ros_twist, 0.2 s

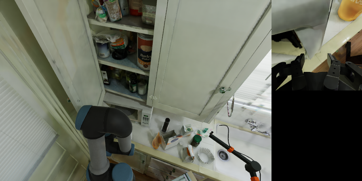R 113 303 147, 46 9 -88, 16 -99 -2, 50. Camera -5 -200 1322, 25 60 -76, 93 -37 1

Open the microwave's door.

twist: {linear: {x: -0.031, y: 0.020, z: 0.007}, angular: {x: 0.01, y: 0.02, z: -0.05}}
gripper: {position: 0.050}
